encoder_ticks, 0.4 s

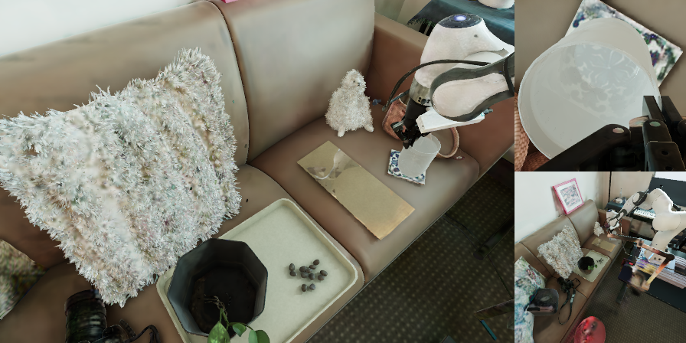R joints -49 77 23 -74 -51 140 28, 572 -359 111, -8 -12 -99, 50 86 -14, 5. Camera 381 338 697, 49 -39 -78, -60 -80 2
1488,2925,2313,1203,1464,3637,2367,5

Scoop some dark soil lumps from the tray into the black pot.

1489,2924,2310,1201,1465,3638,2368,35
